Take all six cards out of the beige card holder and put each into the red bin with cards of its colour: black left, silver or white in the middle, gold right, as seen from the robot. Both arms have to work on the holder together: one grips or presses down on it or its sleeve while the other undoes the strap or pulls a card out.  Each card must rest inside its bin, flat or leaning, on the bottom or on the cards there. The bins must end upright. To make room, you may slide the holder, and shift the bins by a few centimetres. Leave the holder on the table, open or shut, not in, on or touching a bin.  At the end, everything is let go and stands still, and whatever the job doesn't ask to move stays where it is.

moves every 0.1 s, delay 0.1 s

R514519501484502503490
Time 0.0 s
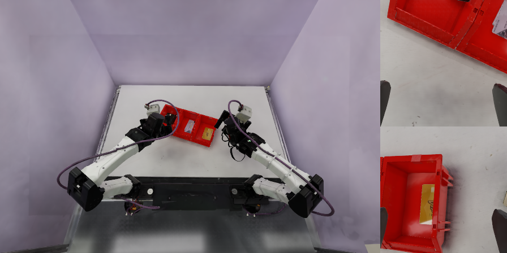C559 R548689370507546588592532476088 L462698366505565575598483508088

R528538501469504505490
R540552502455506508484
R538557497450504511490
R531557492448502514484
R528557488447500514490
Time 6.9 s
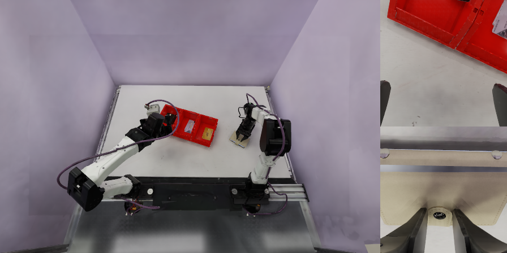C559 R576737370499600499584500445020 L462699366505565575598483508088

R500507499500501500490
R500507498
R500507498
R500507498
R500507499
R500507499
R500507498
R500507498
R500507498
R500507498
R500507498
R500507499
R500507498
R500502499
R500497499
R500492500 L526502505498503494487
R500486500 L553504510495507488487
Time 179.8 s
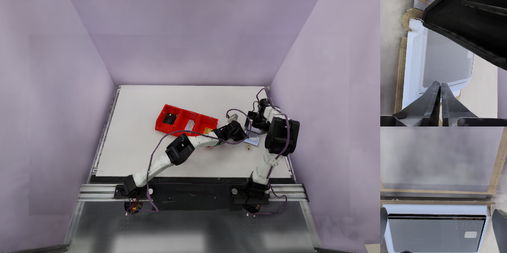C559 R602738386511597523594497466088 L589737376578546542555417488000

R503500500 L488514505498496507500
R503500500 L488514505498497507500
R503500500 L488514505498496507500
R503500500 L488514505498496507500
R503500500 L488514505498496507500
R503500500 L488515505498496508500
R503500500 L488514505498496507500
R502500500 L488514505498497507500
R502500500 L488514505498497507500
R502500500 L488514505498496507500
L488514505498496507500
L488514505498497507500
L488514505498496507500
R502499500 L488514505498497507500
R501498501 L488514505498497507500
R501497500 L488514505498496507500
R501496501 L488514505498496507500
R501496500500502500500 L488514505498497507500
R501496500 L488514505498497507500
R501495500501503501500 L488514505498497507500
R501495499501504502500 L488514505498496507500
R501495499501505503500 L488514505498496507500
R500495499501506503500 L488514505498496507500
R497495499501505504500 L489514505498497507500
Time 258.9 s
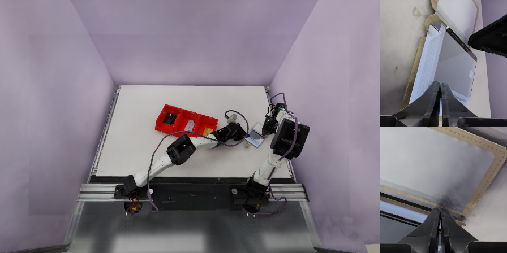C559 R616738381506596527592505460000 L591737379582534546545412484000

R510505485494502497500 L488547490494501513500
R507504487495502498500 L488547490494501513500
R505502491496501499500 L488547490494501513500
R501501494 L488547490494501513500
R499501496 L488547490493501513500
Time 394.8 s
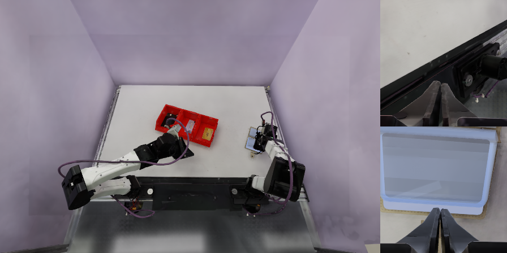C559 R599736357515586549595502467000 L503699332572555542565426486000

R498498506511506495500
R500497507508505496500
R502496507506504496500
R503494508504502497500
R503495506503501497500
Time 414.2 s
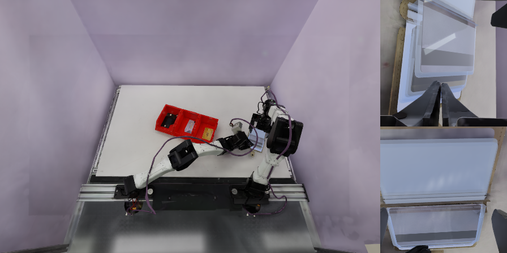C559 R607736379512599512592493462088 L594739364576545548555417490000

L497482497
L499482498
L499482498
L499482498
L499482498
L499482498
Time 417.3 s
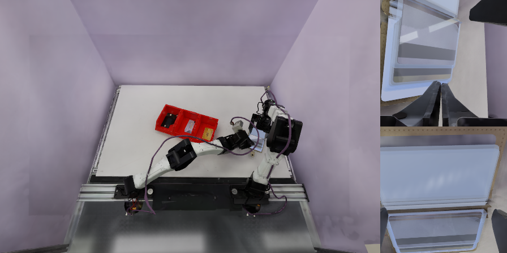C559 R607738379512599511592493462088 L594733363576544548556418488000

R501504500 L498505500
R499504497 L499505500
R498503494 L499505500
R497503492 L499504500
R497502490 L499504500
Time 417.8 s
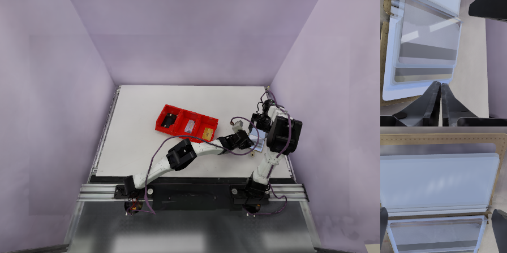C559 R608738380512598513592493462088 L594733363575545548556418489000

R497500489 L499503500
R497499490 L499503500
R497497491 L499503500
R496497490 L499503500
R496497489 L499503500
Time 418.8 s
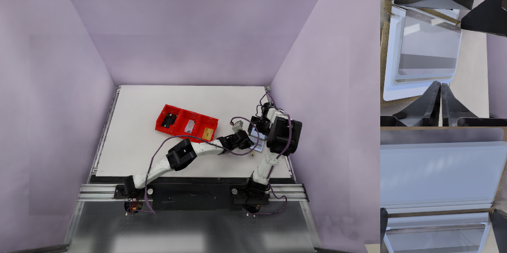C559 R606741377512599511592493461088 L594733363575545548556418489000

R499493495 L499503500
R498493495 L499503500
R498493495
R499493496
R500495498
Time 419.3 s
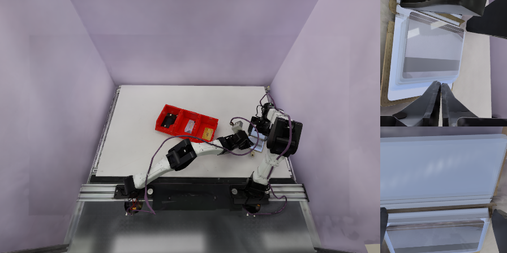C559 R606740376512599512592493461088 L593734363575546548557418489000

hold
R499502498
R499503498
R500502499
hold
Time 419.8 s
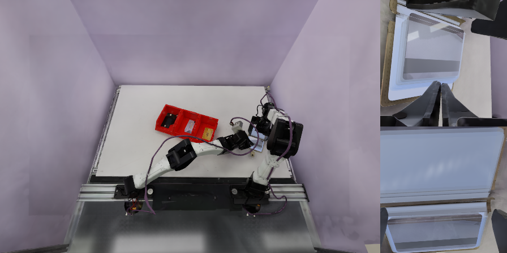C559 R606739375512598513592493461088 L593734363575546548557419489000

hold
R500502500 L501500501
R499502499 L502501501
R499503499 L502502502
R499503499 L503503502
R500503499 L503504502
R500503500 L504504502
R500502500 L504501502
R500502500 L505497502
R500502500 L505494502
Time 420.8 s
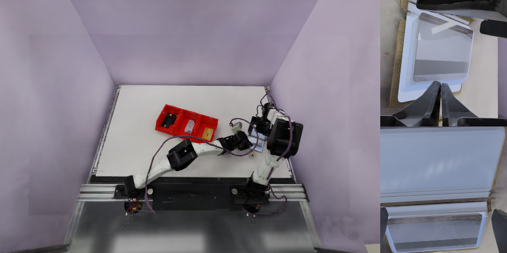C559 R606739375512598512592493461088 L593737363574547548558419489000

L505493502
L505494502
L504495500
L502497500
hold
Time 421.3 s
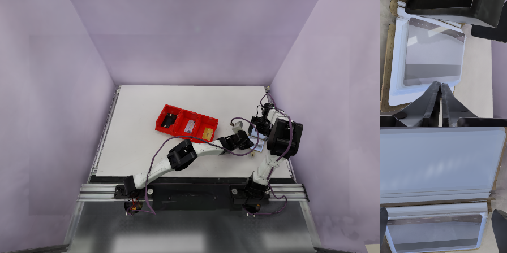C559 R606739375512598512592493461088 L594736363575545548556418489000

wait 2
L501503499
L500505499
L500507499
L500507499
L500508499
L499510499
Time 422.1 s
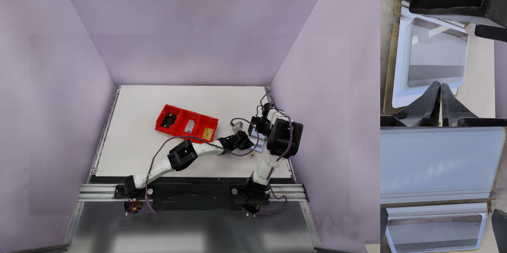C559 R606739375512598513592493461088 L594737363575546548557418489000

L498512499
L497515498
L496519497
L495524496
L493528496
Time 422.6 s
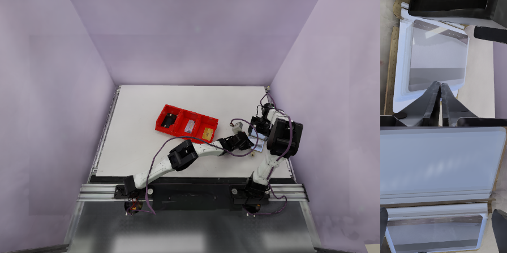C559 R606739375512598512592493461088 L595738364576543548554417488000

L491531496498500504500
L489536496498500506500
L487540495497500508500
L487539494497500509500
L485543494496500511500
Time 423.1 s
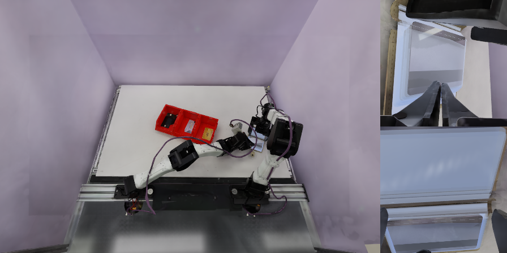C559 R606739375512598512592493461088 L595738364578539549551415487000

L484546494496500512500
L483548494496500512500
L482550493495500513500
L481553493495500514500
L480556492495500515500
L480556492495500515500
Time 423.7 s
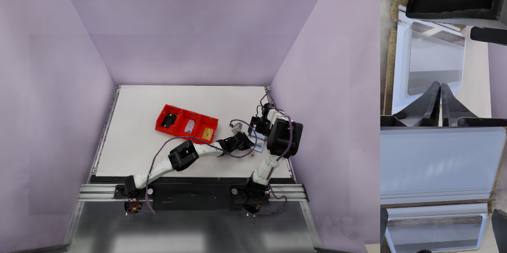C559 R606739375512598512592493461088 L596738364578539549551415487000

L480556492495500515500
L480556493495500515500
L480556493495500515500
L480555493495500515500
L480555493495500515500
L480555493495500515500
L480555493495500516500
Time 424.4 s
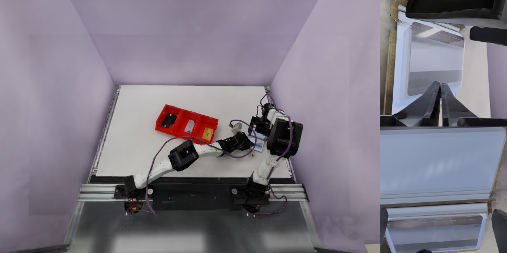C559 R606739375512598512592493461088 L596738364578538549550414487000

L480555492495500516500
L480555492495500516500
L480555493495500516500
R500500499 L480555493495500516500
R499500499 L480555493495500516500
R499500498 L480555492495500516500
R499500498 L480555493495500516500
R499500497 L480555493495500516500
R499500497 L480555493495500516500
R499499497 L480555493495500516500
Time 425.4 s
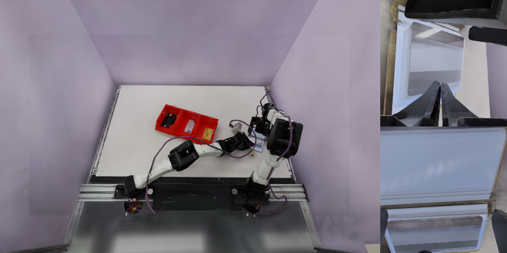C559 R606740375513598512592493461088 L596738364578537549549414487000

R500499497 L480555493495500516500
R500499496 L480555493495500516500
R500499496 L480555493495500516500
R500498496 L480555493495500516500
R500497496 L480555493495500516500
R500497495 L480555493495500516500
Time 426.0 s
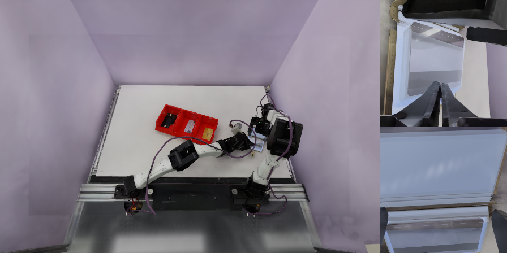C559 R606740375513598513592493461088 L596738364578537549549414487000

R500497496 L480555493495500516500
R500497496 L480555493495500516500
R500497497 L480555493495500516500
R500498497 L480555492495500516500
R500498498 L480555492495500516500
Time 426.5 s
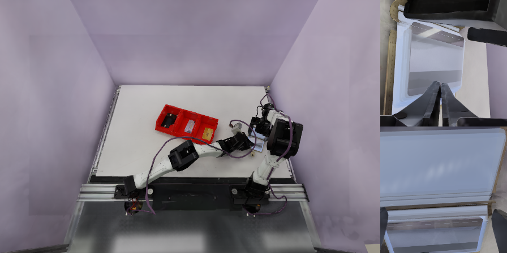C559 R606740375513598514592493461088 L596738364578537549549414487000

L480555493495500516500
L480555493495500516500
L480555493495500516500
L480555492495500517500
R500500500 L480555492495500517500
L479555491495500517500
R500500501 L479555490495500516500
R501500502 L478555489495500516500
R499500502 L478555488495500517500
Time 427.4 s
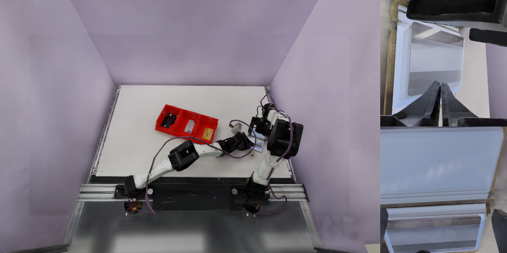C559 R606739375513598514592493461088 L596738364579537550548414487000

R498500503 L478553487495501517500
R497500503 L478553486494501518500
R497500503 L477553485494501519500
R497500503 L477554485494501519500
R496500504 L477554485494501520500
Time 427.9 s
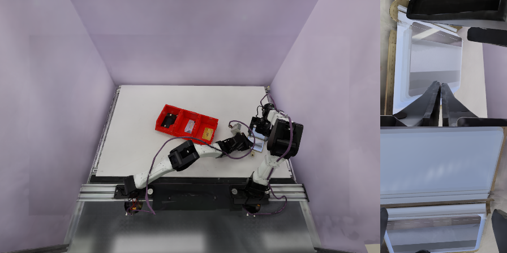C559 R606739375513598514592493461088 L596738364580534550546412487000

R495500503 L477553485494501520500
R495500503 L477554485494501521500
R495500502 L477553485494501521500
R495500501 L477554486494501521500
R495500501 L477553486494501521500
R495500501 L477554485494501521500
R495500501 L477553485494501521500
R495500501 L477554486494501521500
R495500501 L477554486494501521500
R495500501 L477553485494501521500
R495500501 L477553486494501521500
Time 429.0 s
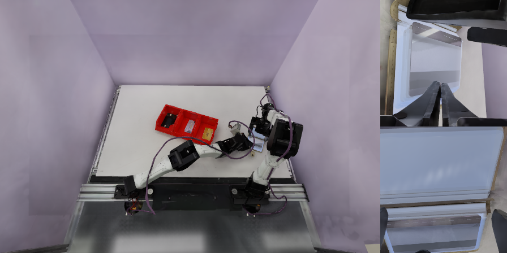C559 R606739375514598513592492461088 L596738364580534550546412487000

R496500501 L477553486494501521500
R497500501 L477553486495501521500
R498500500 L477553486494501521500
R498501500 L477554486494501521500
L477553486494501521500
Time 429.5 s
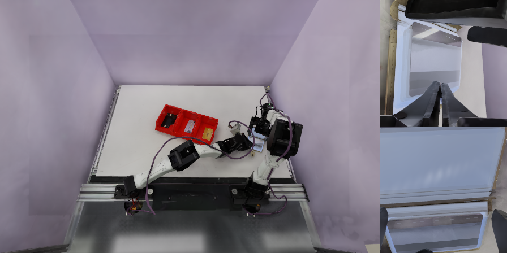C559 R606739375514598513592492461088 L596738364580534550546412487000

R498501500 L477553486494501521500
L477554485494501521500
L477553486494501521500
L477554486494501521500
L477554486495501521500
R501501502 L477553486495501521500
R501501502 L477553486494501521500
R501501503 L477554486494501521500
R501501504 L477553486494501521500
R502501505 L477554486495501521500
R502501505 L477553486495501521500
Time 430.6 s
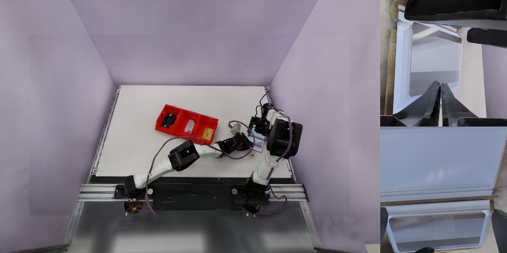C559 R605739375513598512592493461088 L596738364580534550546412487000

R502502506 L477553486495501521500
R502503506 L477554486494501521500
R502503505 L477554486494501521500
R502504505 L477554486495501521500
R502504506 L477553486495501521500
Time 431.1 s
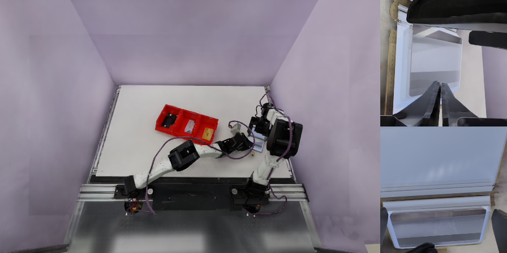C559 R605738374512599511592493461088 L596738364580534550545412487000

R502504505 L477554486494501521500
R502504504 L477554486494501521500
R501504503 L477554486495501521500
R501504503 L477554486495501521500
R501504503 L477553486495501521500
R501504503 L477553486495501521500
R501504503 L477554486494501521500
R501504503 L477554486494501521500
R501504503 L477554486495501521500
R501504503 L477553486495501521500
R501503503 L477553486495501521500
R502502503 L477553486495501521500
R502501503 L477553486494501521500
R503500502 L477553486494501521500
R503499502 L477554486495501521500
R504498502 L477554486495501521500
R504498502 L477554486494501521500
R504498502 L477554486494501521500
R504498502 L477553486495501521500
R504498502 L477553486495501521500
R504498502 L477553486495501521500
R504498502 L477553486495501521500
R504498502 L477553486495501521500
R504498502 L477553486495501521500
R503498501 L477553486495501521500
R503498501 L477553486495501521500
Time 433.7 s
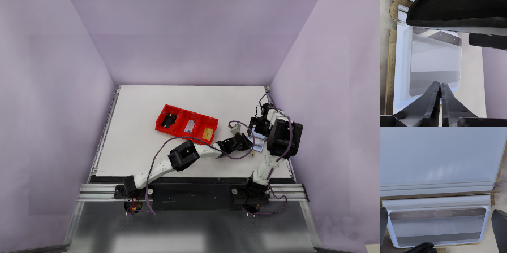C559 R605738374512599511592493462088 L596738364580534550546412487000

R502498502 L477554486494501521500
R502498502 L477554486495501521500
R501498502 L478553486495501521500
R501498502 L477554486494501521500
R501498502 L477553486495501521500
R501498502 L477553486495501521500
R501498502 L477553486495501521500
R501498502 L477554486494501521500
L477554486494501521500
L477553486495501521500
L477553486495501521500
L477553486495501521500
L477554486495501521500
L477554486495501521500
R500500499 L477553486495501521500
R500501499 L477554486495501521500
R500502499 L477554486495501521500
R500502499 L477553486495501521500
R500503498 L477554486495501521500
R501504499 L477554486495501521500
R501504499 L477554486494501521500
R500504499 L477554486494501521500
R500504499 L477553486495501521500
R500504499 L477553486495501521500
R500503499 L477554486495501521500
R500503499 L477554486495501521500
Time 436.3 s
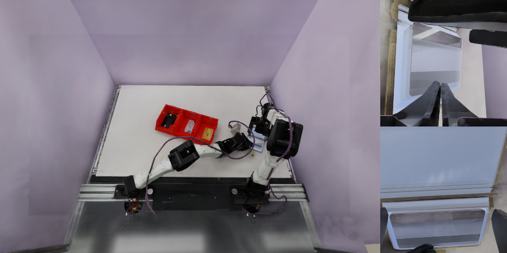C559 R605738374512598512592493462088 L596738364580534550546412487000

R500502500 L477553486495501521500
R500502499 L477553486495501521500
R500502499 L477554486494501521500
L477554486495501521500
L477553486495501521500
L477554486494501521500
L478553486494501521500
L477554486494501521500
L477553486495501521500
L477554486495501521500
L477553486495501521500
R501502499 L477553486495501521500
R501502499 L477554486494501521500
R501502499 L477554486495501521500
R502502499 L477554486495501521500
R502502498 L477553486495501521500
R502502498 L477554486495501521500
R502502499 L477554486495501521500
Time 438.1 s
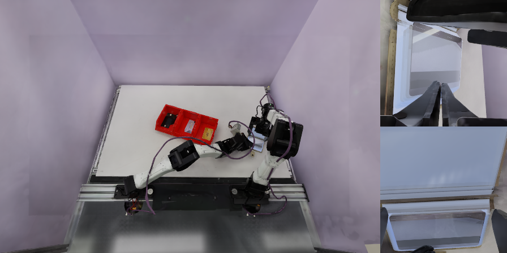C559 R605739375512598513592494461088 L596738364580534550546412487000

R502501498 L477554486494501521500
R503501499 L477554486495501521500
R502501499 L477553486495501521500
R502501499 L477553486495501521500
R502500499 L477554486495501521500
R502499499 L477554486495501521500
